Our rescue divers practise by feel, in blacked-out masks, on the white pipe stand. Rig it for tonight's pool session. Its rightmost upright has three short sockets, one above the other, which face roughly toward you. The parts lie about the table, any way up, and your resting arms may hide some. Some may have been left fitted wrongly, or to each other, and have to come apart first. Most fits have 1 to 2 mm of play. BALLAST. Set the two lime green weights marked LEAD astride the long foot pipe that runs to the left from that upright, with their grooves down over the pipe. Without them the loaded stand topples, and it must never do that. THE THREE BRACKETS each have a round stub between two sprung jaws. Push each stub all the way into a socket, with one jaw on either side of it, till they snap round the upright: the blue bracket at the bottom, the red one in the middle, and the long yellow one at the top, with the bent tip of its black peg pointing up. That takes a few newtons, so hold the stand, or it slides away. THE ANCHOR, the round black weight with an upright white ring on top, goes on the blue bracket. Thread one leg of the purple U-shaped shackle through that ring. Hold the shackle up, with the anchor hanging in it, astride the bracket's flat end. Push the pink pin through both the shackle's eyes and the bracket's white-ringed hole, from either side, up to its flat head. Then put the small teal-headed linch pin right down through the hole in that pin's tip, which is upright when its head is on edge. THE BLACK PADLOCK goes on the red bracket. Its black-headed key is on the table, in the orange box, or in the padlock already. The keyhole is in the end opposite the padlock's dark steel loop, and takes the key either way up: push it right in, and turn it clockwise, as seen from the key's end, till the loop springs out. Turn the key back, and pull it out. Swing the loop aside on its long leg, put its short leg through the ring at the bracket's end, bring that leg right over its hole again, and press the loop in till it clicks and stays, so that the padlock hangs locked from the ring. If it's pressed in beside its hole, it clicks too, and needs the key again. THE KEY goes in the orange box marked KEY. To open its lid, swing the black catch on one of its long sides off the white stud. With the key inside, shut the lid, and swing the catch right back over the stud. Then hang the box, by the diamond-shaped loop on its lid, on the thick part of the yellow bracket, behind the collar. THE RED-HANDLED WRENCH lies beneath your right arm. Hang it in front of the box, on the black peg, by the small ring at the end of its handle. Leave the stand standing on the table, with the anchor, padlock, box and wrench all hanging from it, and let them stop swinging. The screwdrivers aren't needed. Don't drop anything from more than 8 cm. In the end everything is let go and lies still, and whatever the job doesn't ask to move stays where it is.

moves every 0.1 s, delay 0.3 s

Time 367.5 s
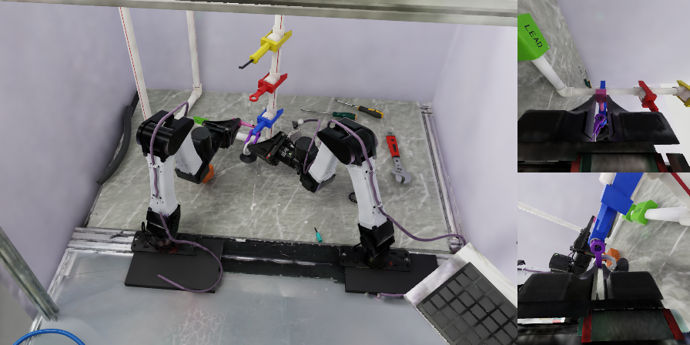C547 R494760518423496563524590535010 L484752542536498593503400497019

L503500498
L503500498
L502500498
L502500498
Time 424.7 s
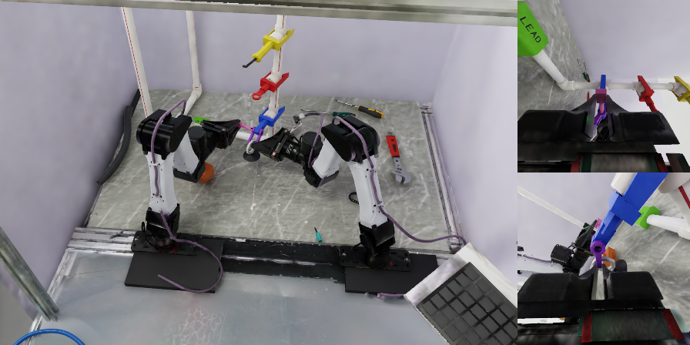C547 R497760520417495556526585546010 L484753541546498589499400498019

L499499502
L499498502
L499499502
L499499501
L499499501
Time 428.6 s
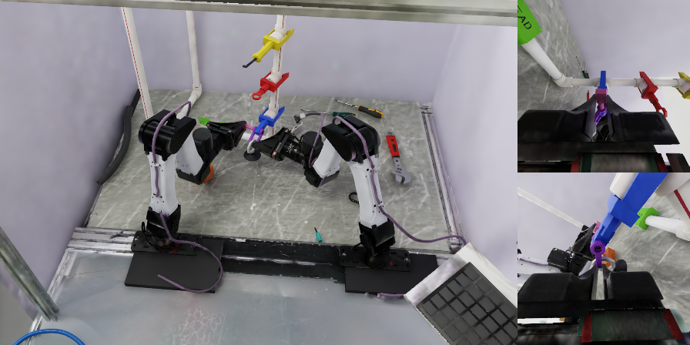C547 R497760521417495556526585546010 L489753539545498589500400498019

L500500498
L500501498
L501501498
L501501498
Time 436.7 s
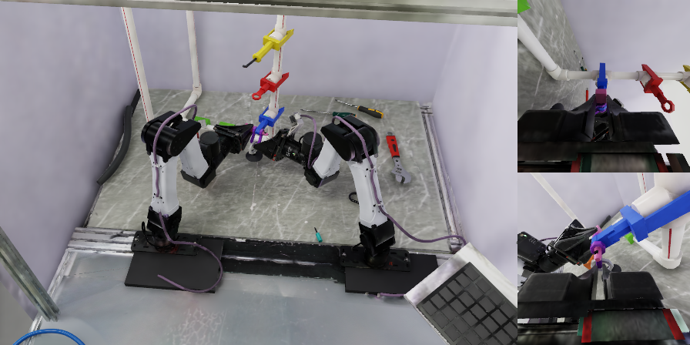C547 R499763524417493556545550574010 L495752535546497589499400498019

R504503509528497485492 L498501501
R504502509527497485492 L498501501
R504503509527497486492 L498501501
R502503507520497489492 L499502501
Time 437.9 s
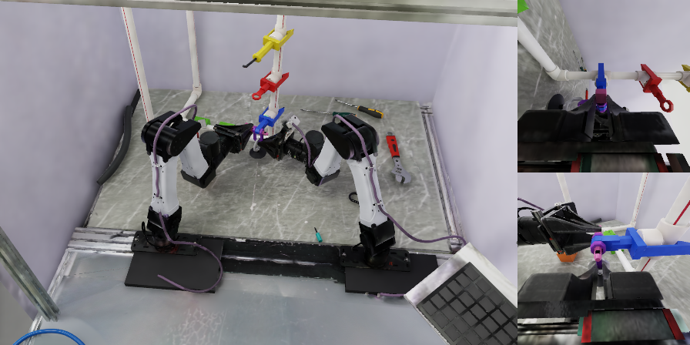C547 R502764529415490552552502586010 L495752536546497589499400497019

hold
hold
R499500499499499500516
R499500499499500500516
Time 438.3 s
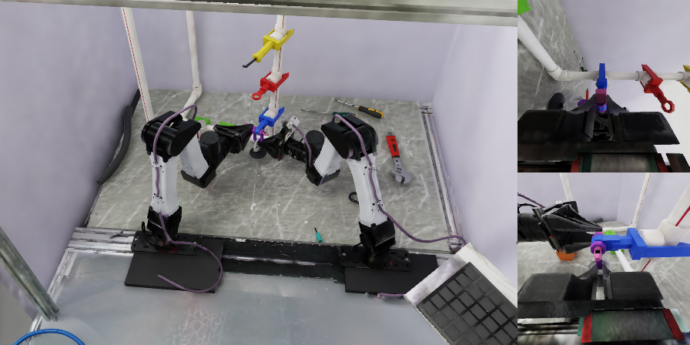C547 R502764529414490550550499587010 L495752536546497589499400498019

R499500499499500500515
hold
L500498500
L500498500
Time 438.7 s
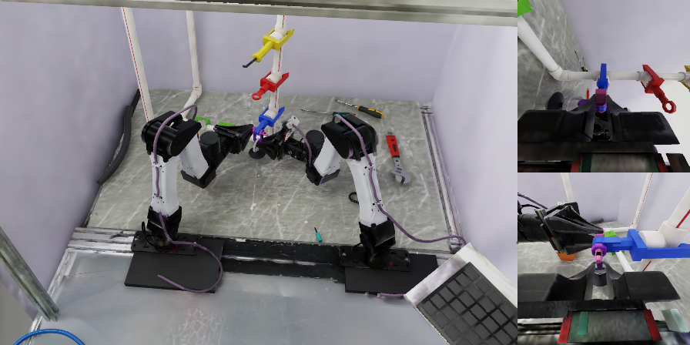C547 R501764529413490549549499587025 L494753536546498589500400498019

hold
L500498500
L500498500
L500498500
L500498500
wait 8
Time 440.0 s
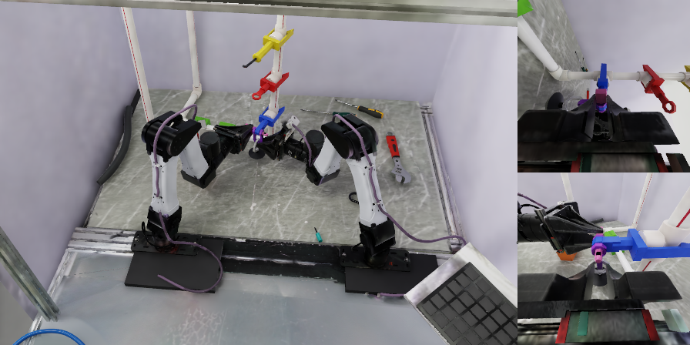C547 R502764529414490549550499587025 L494753536546498589500400498019

hold
R507502496
R511504494
R513503493
R512497494502499502500
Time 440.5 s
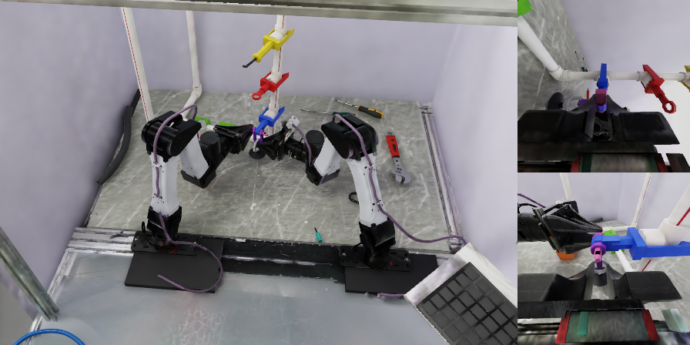C547 R502765529414491550550500587025 L494753536546498589500400498019

R510493495504498503500
R508492494504498503500
R506493493504497502500
R506494492504497502500
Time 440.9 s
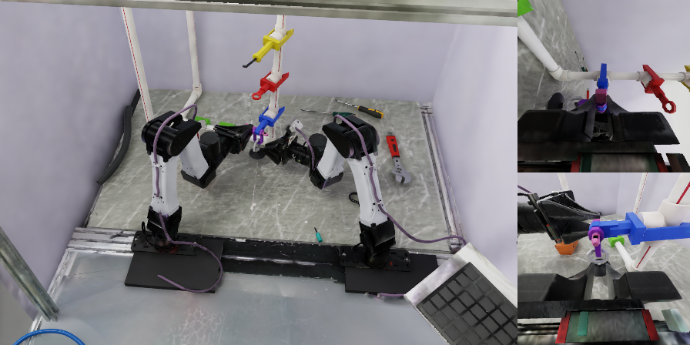C547 R506769527415494552552503585025 L494753536546498589500400498019

R505493493504497502500
R503491494505497502500
R501490496505497503500
R499491496505497503500
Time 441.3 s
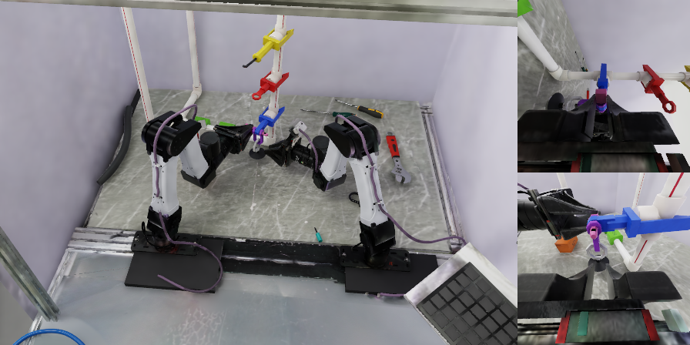C547 R509770526415495553552503585025 L494753536546498589500400498019

R499492496505497503500
R499492496505497503500
R499492496505497503500
R499492497505497503500
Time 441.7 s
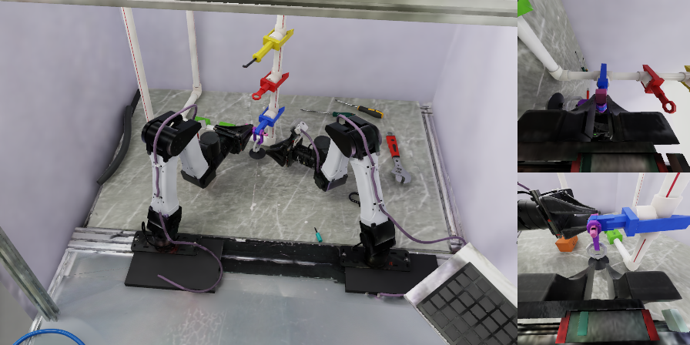C547 R509769526415494552552503585025 L494753536546498589500400498019

R500493498505498503500
R500494499504499503500
R500494499504499503500
R501495500504500502500
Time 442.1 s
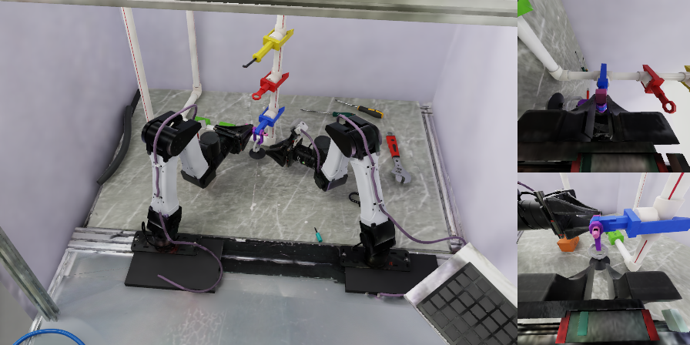C547 R509769525414494550550502586025 L494753536546498589500400498019

R501495500504500503500
R501495500504500503500
R500495500504500503500
R500494500504500503500
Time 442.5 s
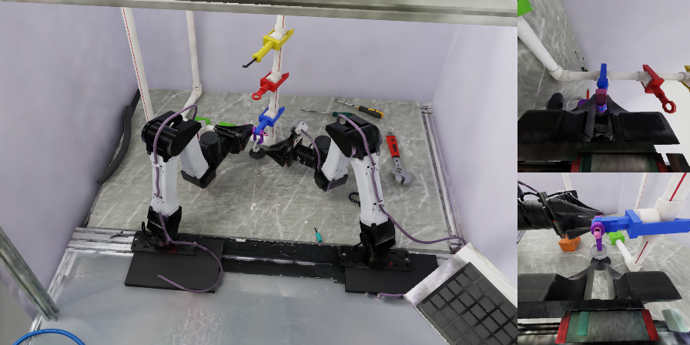C547 R509769525414494550550502587025 L494753536546498589500400498019

R500495500504500503500
R500494500504500503500
R500494500504500503500
R506495494498500500515
R512496488493501499515
R510494485487501497510
R504496487481501495500
R499509487473501492500
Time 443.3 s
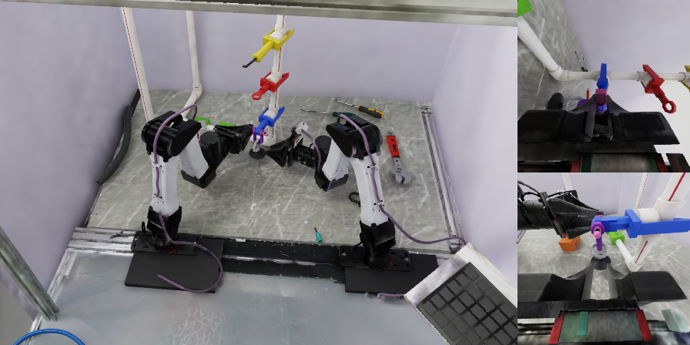C547 R510767523414494550550502587039 L494753536546498589500400498019

R499530484463502489500
R501547479457502486500
R501555474454503484500
R503557468453504483500
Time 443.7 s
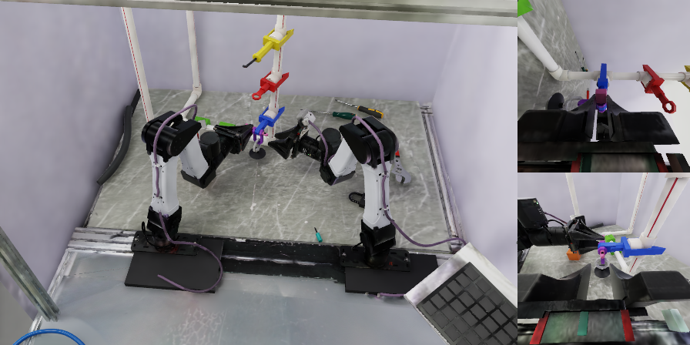C547 R512752521414490550550502586040 L494753536546498589500400498019

R506557464453505482500
R509558459453505481500
R512560456453506480500
R516561451453506478500
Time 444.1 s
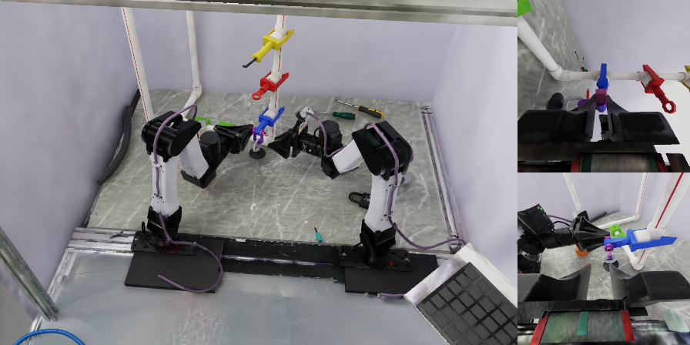C547 R511752515414506551551519584040 L494753536546498589500400498019

R518560447454506477500
R522559442454507476500
R519553453462506479500
R522551451462506478500
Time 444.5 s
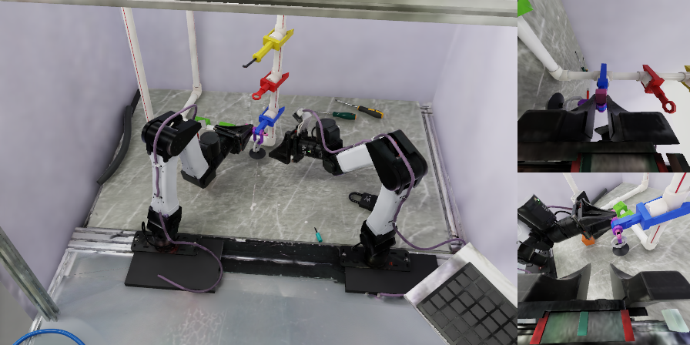C547 R513757506417527549556535575040 L494753536546498589500400498019

R525549448463506477500
R528547441461507475500
R524537450468505479500
R527535449468506477500
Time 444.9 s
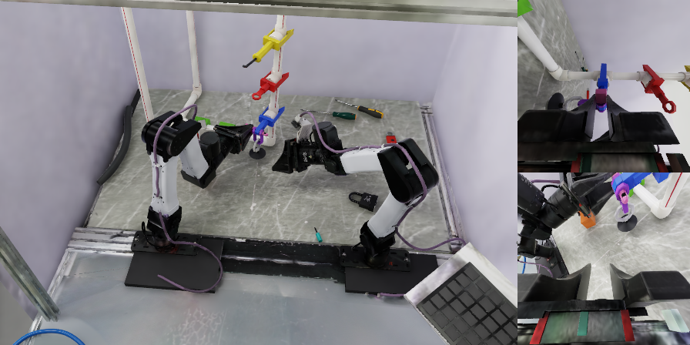C547 R517764496424547545564544563040 L494753536546498589500400498019

R531535447468506475500
R529533451471505477500
R533531447471505475500
R537530444470506472500
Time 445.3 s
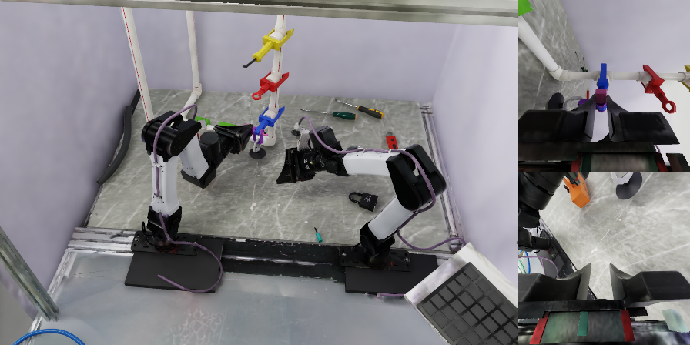C547 R520768486431562538571547553040 L494753536546498589500400498019

R533527450473505475500
R538525447473506472500
R543524445473507469500
R548523440472507465500
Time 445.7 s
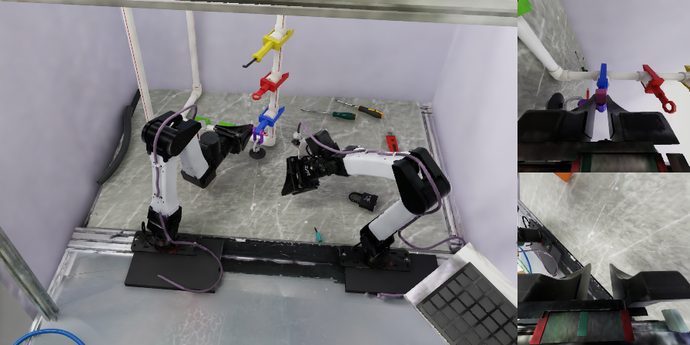C547 R524771476440575529578545544040 L494753536546498589500400498019

R550521440473507464500
R548518449476506468500
R549515454478506467500
R548512458480505468500
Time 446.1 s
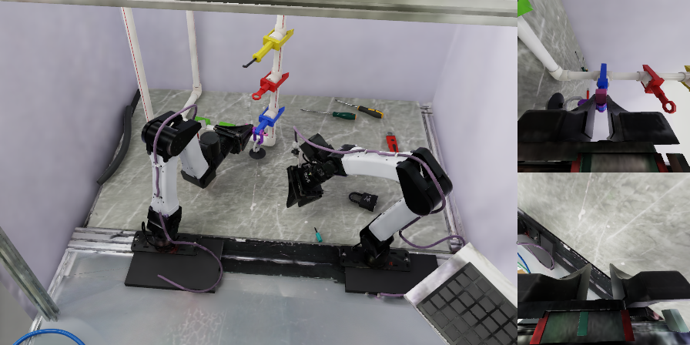C547 R528774467453586520586538535040 L494753536546498589500400498019

R546510458481504468500
R544511461483503470500
R544510464484503470500
R542508467485503471500
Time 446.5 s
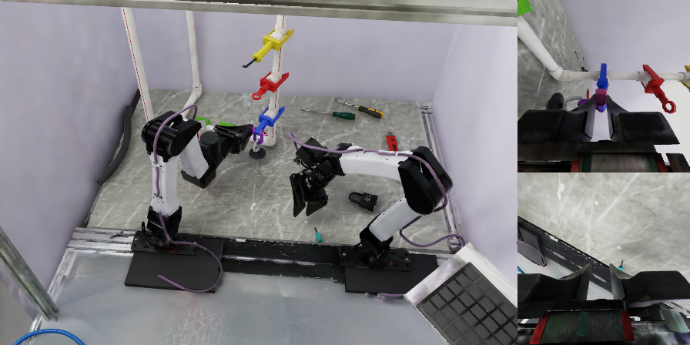C547 R533775461466593514591529529040 L494753536546498589500400498019

R541506469485503472500
R541505469486502473500
R542504469486502473500
R542503469487502472500
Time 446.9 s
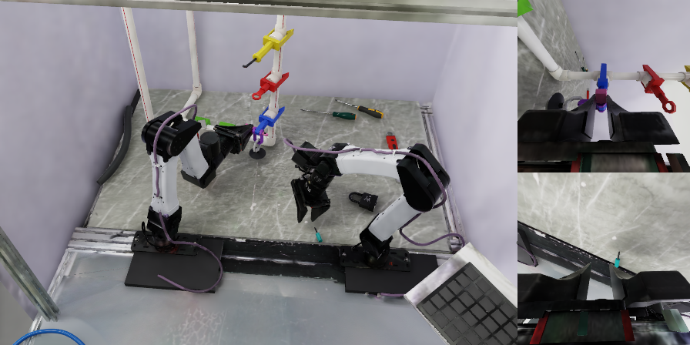C547 R536776457476597510594520526040 L494753536546498589500400498019

R540502471487502474500
R538502474488501476500
R537501476489501478500
R536501477489501479500
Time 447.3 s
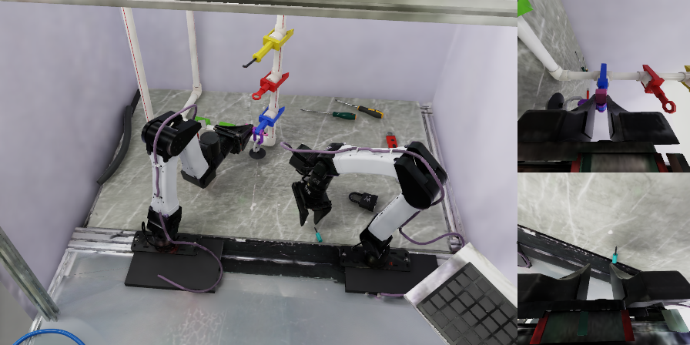C547 R538777455483598508596514525040 L494753536546498589500400498019

R535500478489501479500
R534500478489500480500
R533500478489500481500
R532500478490500483500
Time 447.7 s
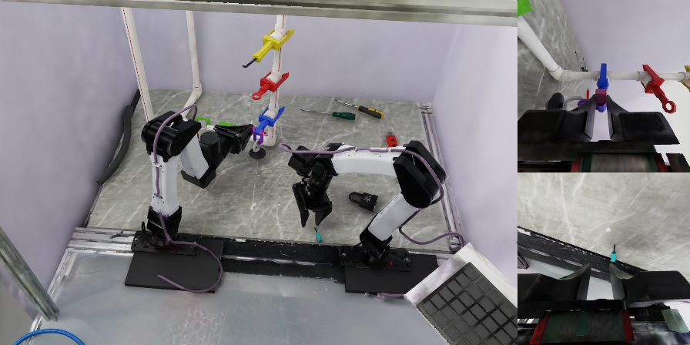C547 R539777454486599507596512524040 L494753536546498589500400498019

R531499478491500485500
R527499480492500487500
R523498483493500490500
R519498486493500492500
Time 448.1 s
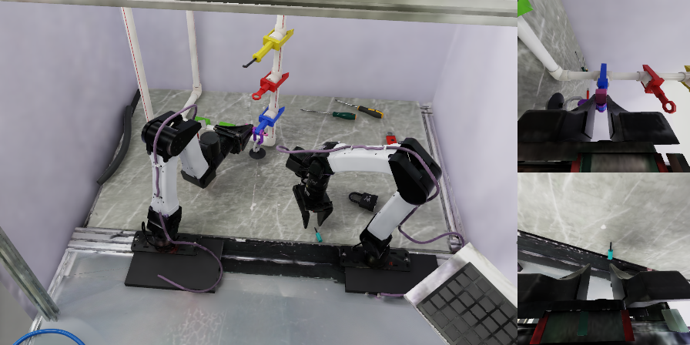C547 R541778453493600505597505524040 L494753536546498589500400498019

R516498489494500493500
R512499491496500495500
R508499494497500497500
R505500497
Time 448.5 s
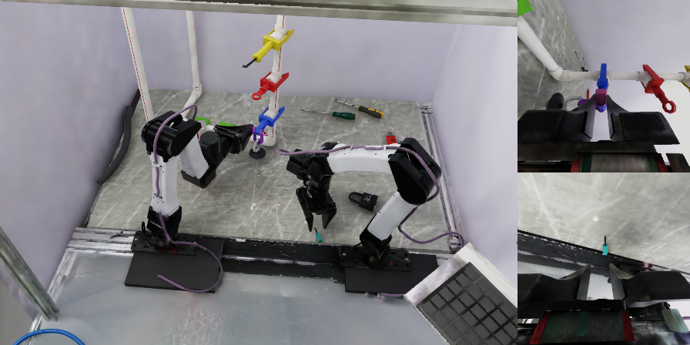C547 R545777450499600501597500523040 L494753536546498589500400498019

R502500499
hold
hold
hold
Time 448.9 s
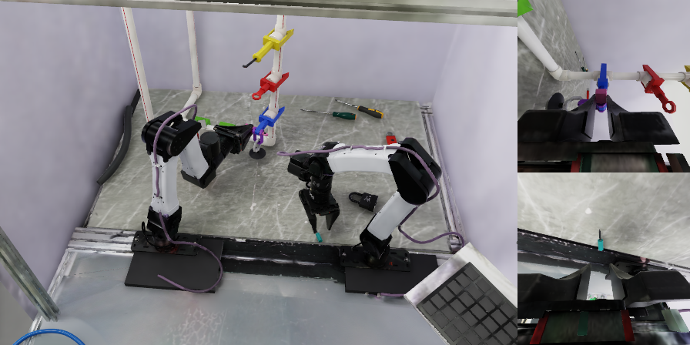C547 R547777449503600498597498523040 L494753536546498589500400498019

R499512500
R500520500500499501500
R501524500
R502526499
R500524500
R499522501
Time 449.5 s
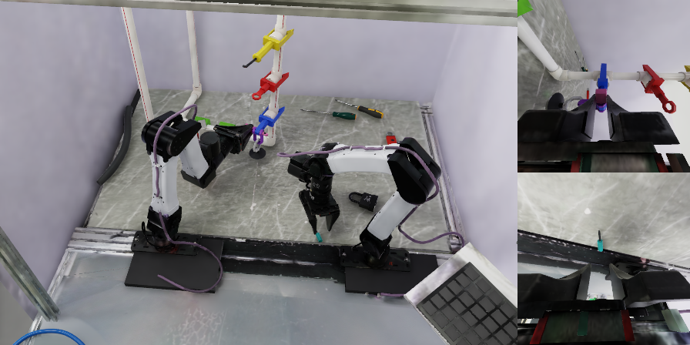C547 R548780448503600498597497524040 L494753536546498589500400498019

R499517501
R499515501
R500514500
R501516499
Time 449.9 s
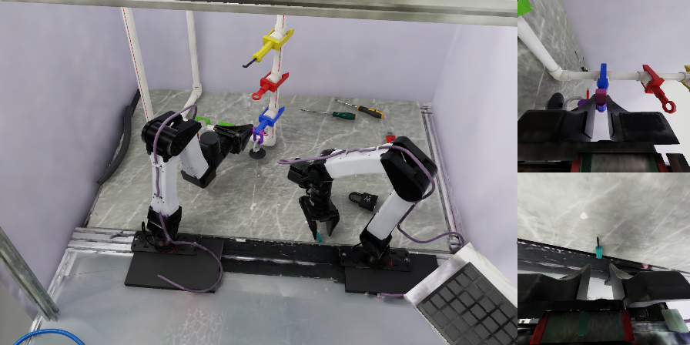C547 R548785448504600498597497524040 L494753536546498589500400498019

R502516498
R502516499
R502513499
R502510499
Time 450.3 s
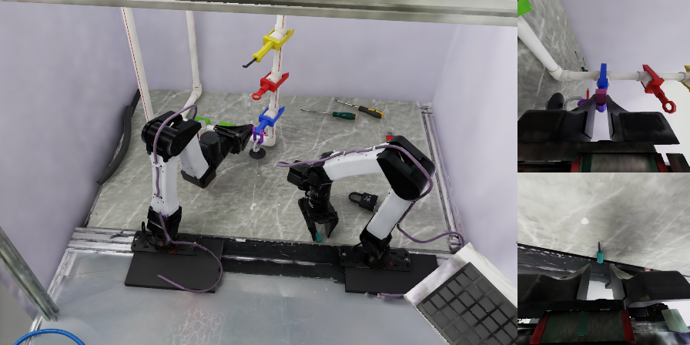C547 R547787449503600498597498524040 L494753536546498589500400498019

R502507499
R502506498
R503505497
R502503498
